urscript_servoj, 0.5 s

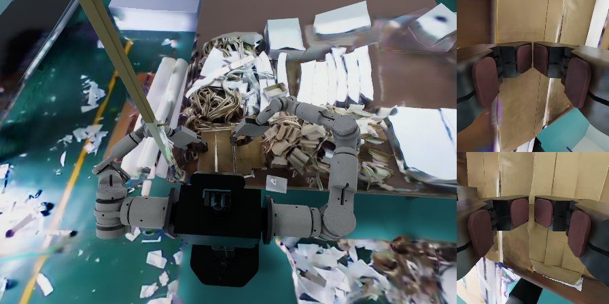R joints 2 77 147 61 -48 47 20, 546 -38 90, 3 41 -91, 13 -90 -40, 13. L joints -123 -60 136 -105 -67 73 -57, 528 148 25, 8 -61 -79, 9 -78 62, 15. Camera -199 -45 1393, 46 3 -88, 6 -100 0
servoj([0.0265, 1.3464, 2.5707, 1.0598, -0.8424, 0.8219, 0.3483]) # right
rq_move(223) # right
servoj([-2.1474, -1.0425, 2.3708, -1.8243, -1.1617, 1.2724, -0.9958]) # left
rq_move(218) # left

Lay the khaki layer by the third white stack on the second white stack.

servoj([0.0544, 1.3520, 2.5706, 1.0558, -0.8372, 0.8435, 0.3574]) # right
rq_move(224) # right
